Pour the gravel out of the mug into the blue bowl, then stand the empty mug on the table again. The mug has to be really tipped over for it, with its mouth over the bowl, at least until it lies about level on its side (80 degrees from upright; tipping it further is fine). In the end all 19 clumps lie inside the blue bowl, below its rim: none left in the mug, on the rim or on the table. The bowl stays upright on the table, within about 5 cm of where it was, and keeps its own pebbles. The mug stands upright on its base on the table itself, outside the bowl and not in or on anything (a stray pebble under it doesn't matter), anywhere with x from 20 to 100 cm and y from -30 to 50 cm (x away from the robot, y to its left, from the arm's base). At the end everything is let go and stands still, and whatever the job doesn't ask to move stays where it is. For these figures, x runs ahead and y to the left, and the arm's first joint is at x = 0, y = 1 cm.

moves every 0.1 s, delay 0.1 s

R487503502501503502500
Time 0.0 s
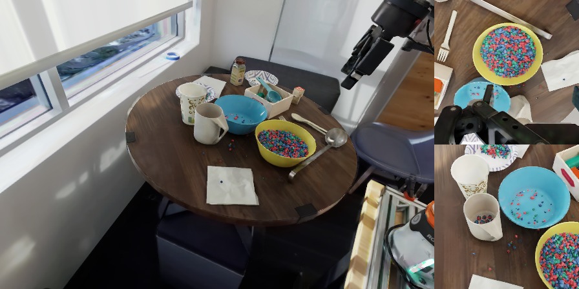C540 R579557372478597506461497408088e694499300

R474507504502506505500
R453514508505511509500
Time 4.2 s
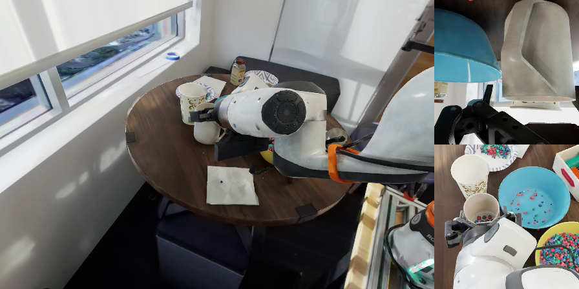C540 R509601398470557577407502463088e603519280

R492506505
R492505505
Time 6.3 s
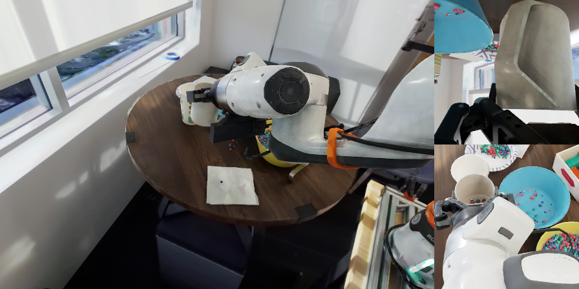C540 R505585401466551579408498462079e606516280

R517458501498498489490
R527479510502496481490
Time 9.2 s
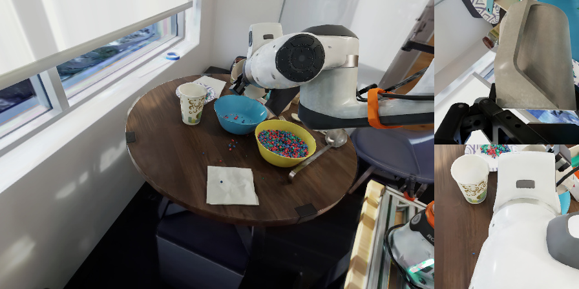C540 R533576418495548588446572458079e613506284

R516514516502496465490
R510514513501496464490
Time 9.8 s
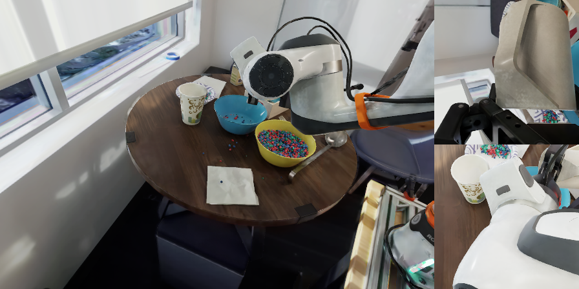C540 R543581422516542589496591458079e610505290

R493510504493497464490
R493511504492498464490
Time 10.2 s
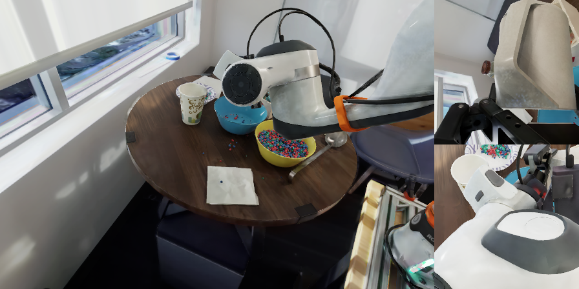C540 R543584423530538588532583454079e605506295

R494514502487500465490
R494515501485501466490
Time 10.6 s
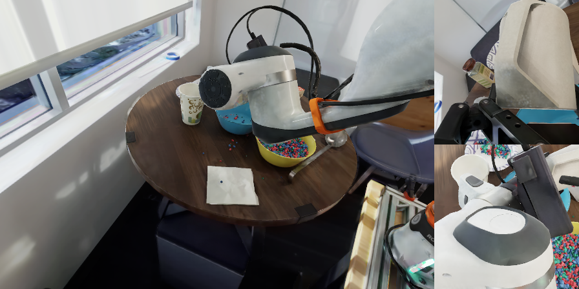C540 R543586423542534584560559446079e599508300

R492517502484502468490
R492517503486502472490
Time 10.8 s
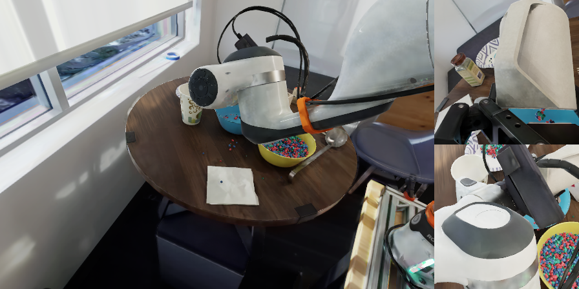C540 R544587423548534581569543441079e597510303

R492517503488502477490
R493515503493502485490
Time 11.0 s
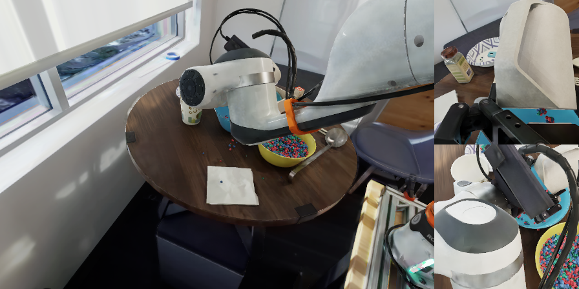C540 R543588423553532578574528438079e594512305

R493514502496502492490
R494512501498501497490
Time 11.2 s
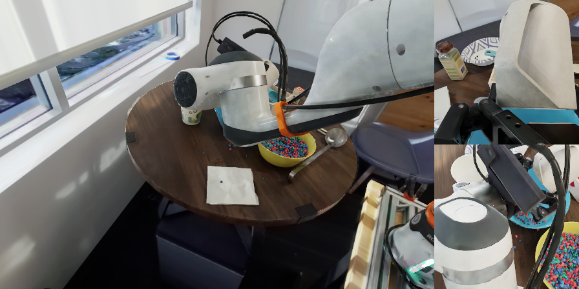C540 R543589423556530577575520437079e592514306

R494512501
R495511500
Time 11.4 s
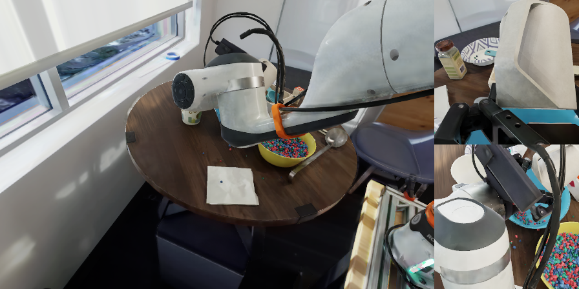C540 R543589423556530577576518437079e591515306

R496511500
R496510501
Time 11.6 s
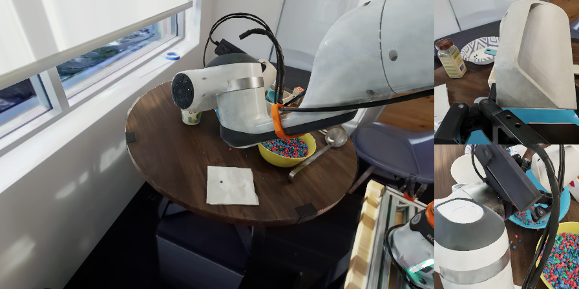C540 R542590423556530577576518437079e591516306

R498507502
R498503502
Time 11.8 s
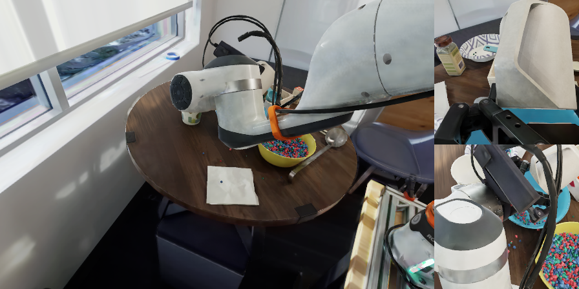C540 R542591423557531576575518437079e590517306

hold
hold
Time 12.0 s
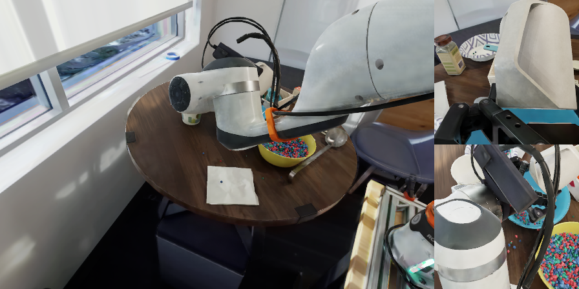C540 R542592424557530576575518436079e589518306

hold
hold
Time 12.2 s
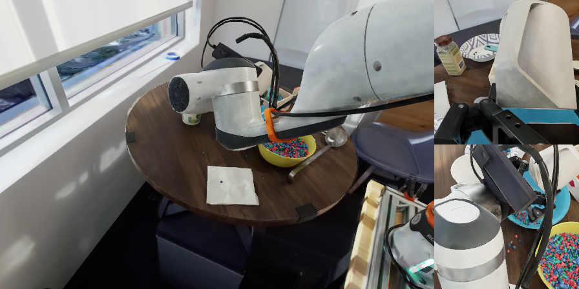C540 R541592424557530576575518436079e589518306

hold
R502500499
R502500499
R502500499
R502500499
R502500499
R502500499
R502500499
R502500499
R502500499
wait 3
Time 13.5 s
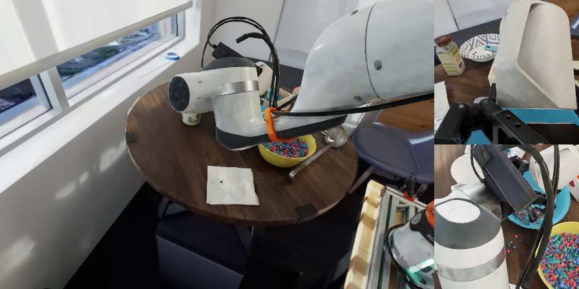C540 R542592424558530576575518436079e589518306

hold
hold
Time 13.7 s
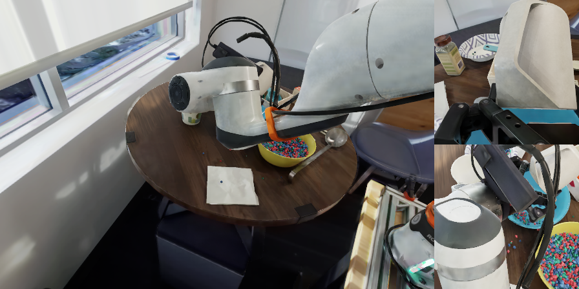C540 R542592423558531576575517436079e589517306

hold
hold
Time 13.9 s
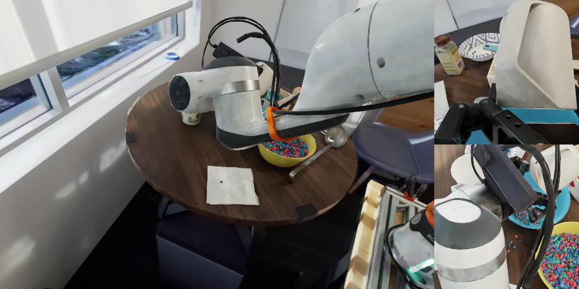C540 R542592423557531576575517436079e589517306

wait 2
R499497501505500506490
R499496501508500513490
R499493501514499525490
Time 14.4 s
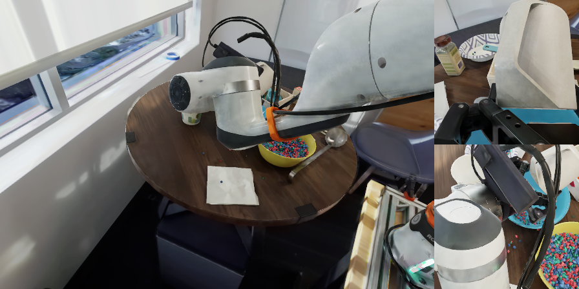C540 R542592423557531576574520436079e590517306

R499492500518499535490
R501491499519499542490
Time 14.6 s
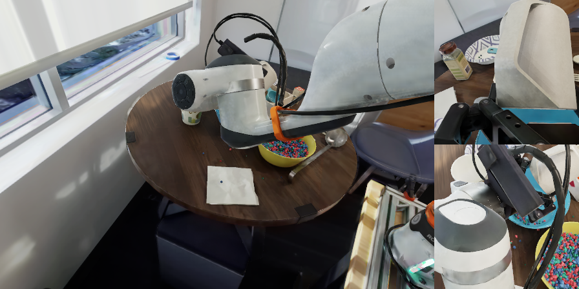C540 R541590424553532578571533438079e591516303

R502491499519499545490
R502493499517500548490
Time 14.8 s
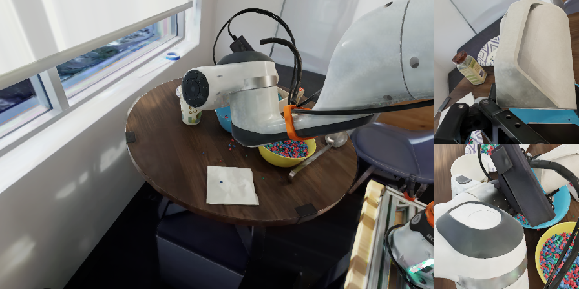C540 R541588424546535582562554443079e595514299

R502494499515501549490
R501493499513502550490
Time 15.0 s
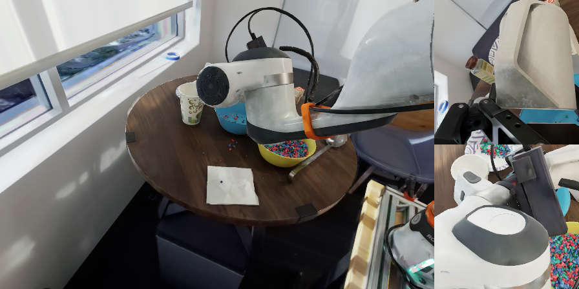C540 R541587424537538585547572448079e599512295

R499492499511502550490
R496490498509503551490
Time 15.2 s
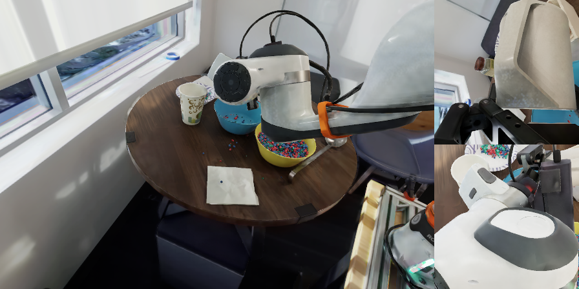C540 R541586423528542587526584452079e602510292

R493489497508504551490
R486486492505506551490
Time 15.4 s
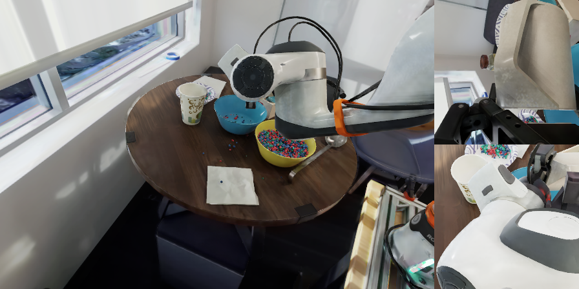C540 R541586423518546587502588453079e605509289

R480484487504507550490
R471482479502508550490
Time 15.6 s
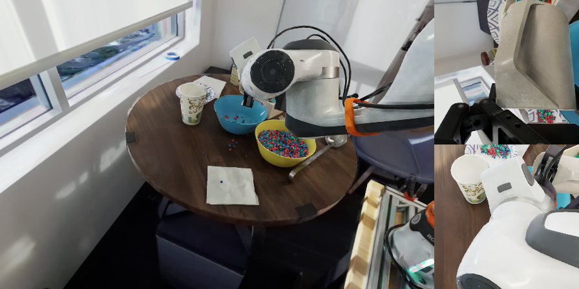C540 R539585422508549587478586453079e608509287

R465482473500508550490
R457484466497509549490
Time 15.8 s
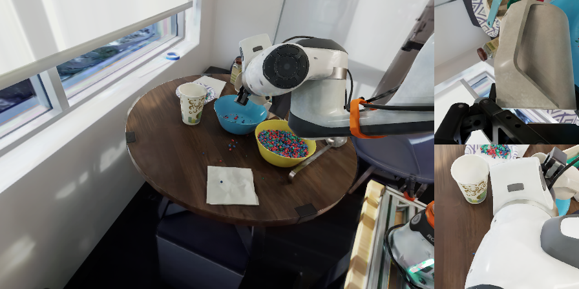C540 R535584418499552585455576453079e609509284

R452486461494510549490
R446489455491511548490
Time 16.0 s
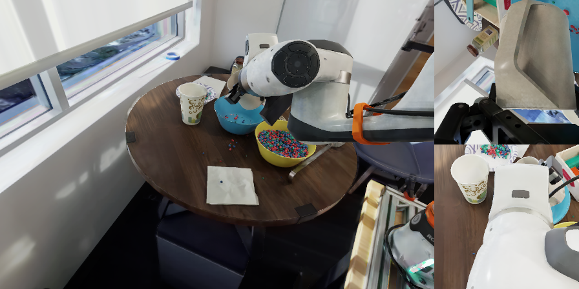C540 R528583412490554584435560453079e611510281

R442492452489511547490
R446497457489510540490
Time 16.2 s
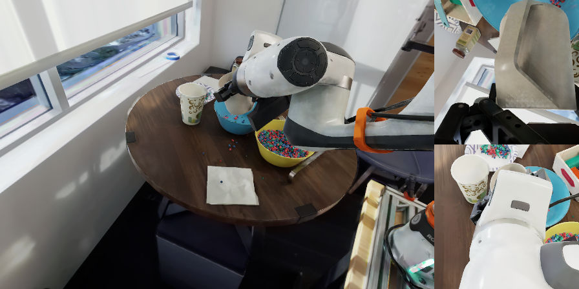C540 R521582405481556581420539454079e613510279

R451501464490509534490
R464515478494507524490
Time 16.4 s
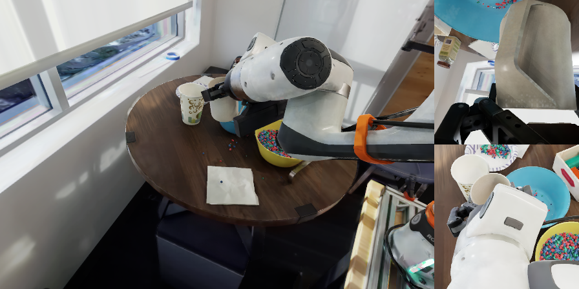C540 R514582397474558577412518456079e614511278

R475527489497505516490
R484540499500503509490
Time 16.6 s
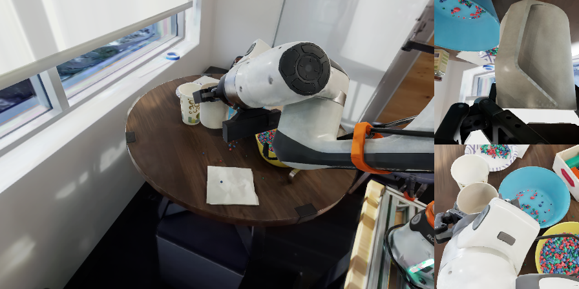C540 R509585392470559575409506459079e613512277

R488547505502502506490
R491542508503502504490
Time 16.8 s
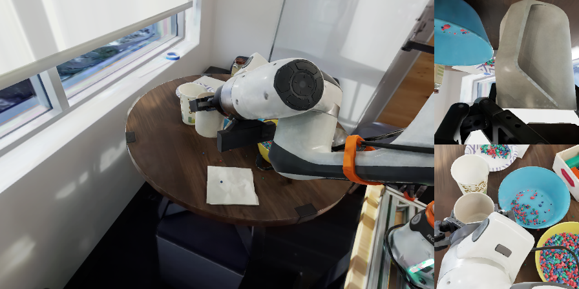C540 R508591391468560574409501460079e611514277

R493534509504501503490
R493522508505501502490
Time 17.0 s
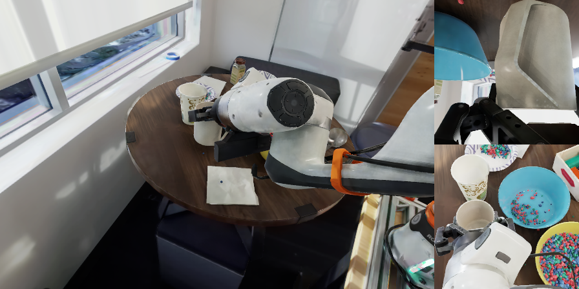C540 R508598391468560574408500460079e607517277

R493514507504500502490
R492507506504500502490
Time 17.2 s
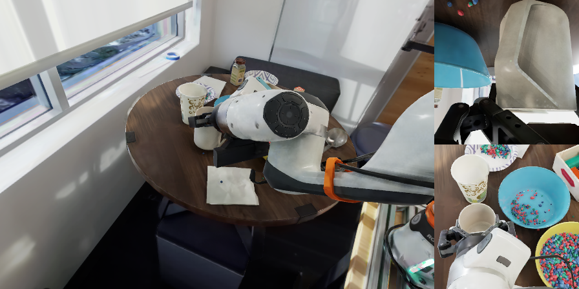C540 R508602391469559574408501461079e605520276

R492504506503500503490
R492502506503500503490
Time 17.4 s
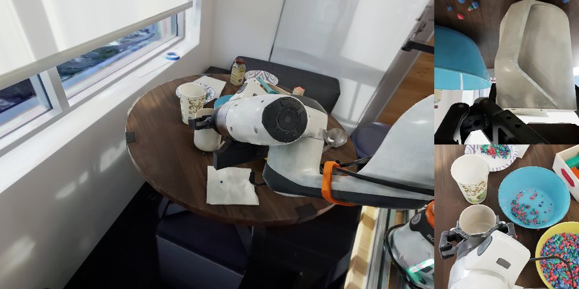C540 R508603392469559575408501461079e605521275

R492501505503500503490
R492501505503500502490
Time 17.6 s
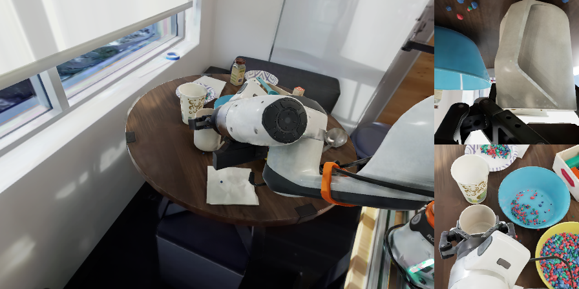C540 R508603392469558575408501461079e605522275

R492502505502500502490
R493501505
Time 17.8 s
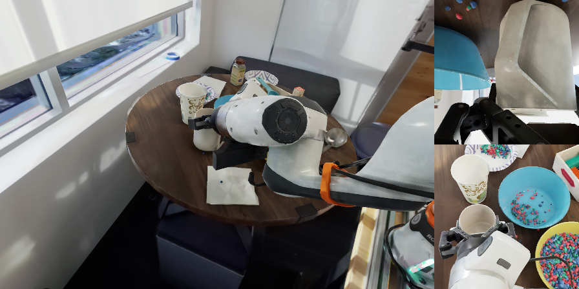C540 R507603392468558575408500461079e604522275

R494501504
R496501502
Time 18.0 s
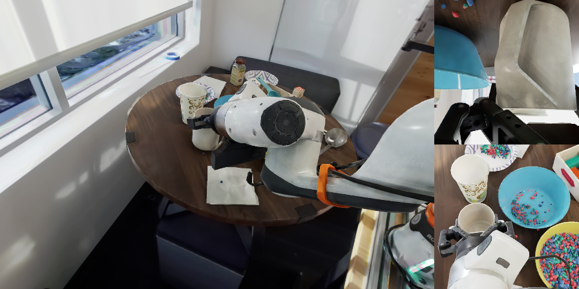C540 R507603393468557576408500461079e603523275

R498501500
hold
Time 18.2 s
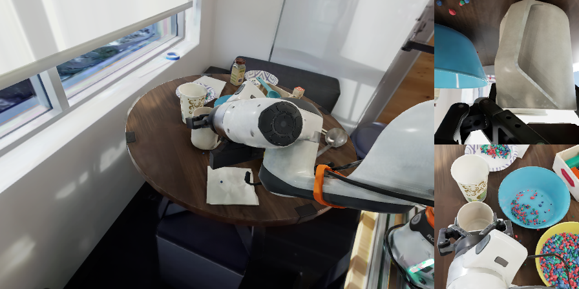C540 R506603393468556576408500461079e603524275

hold
R501501498
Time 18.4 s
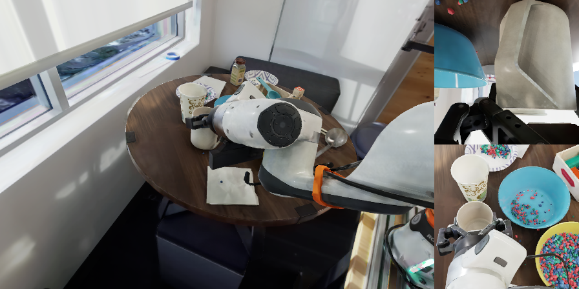C540 R506603393468556576408500461079e602525275

hold
R501501498499500500514
R501501498499500500510
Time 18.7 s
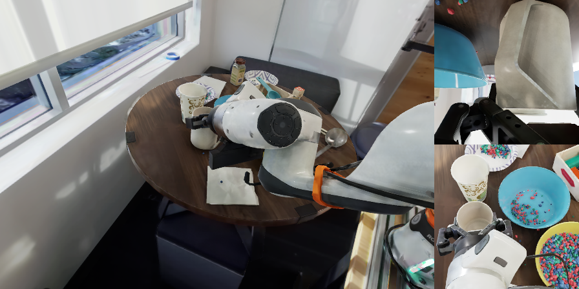C540 R506603393468556576408500461079e602525275

R502495495499500500510
R504488492
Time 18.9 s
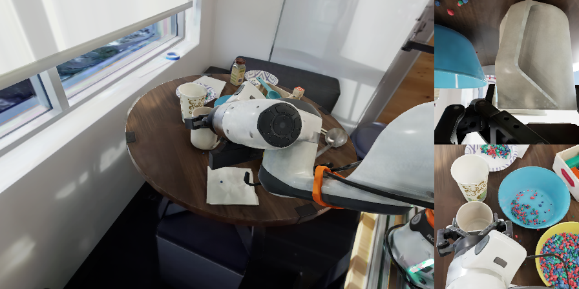C540 R506603393468556576408500461086e603525275

R507470485
R511454479
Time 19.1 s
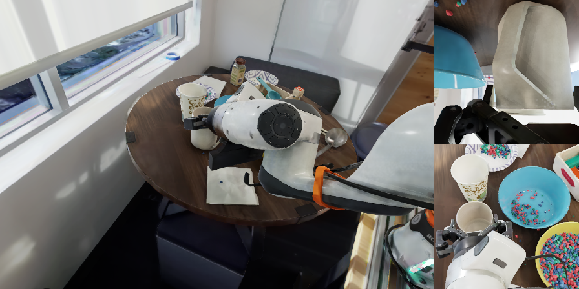C540 R505602392467555576408499461088e603525274

R517441474
R521436472498500497500
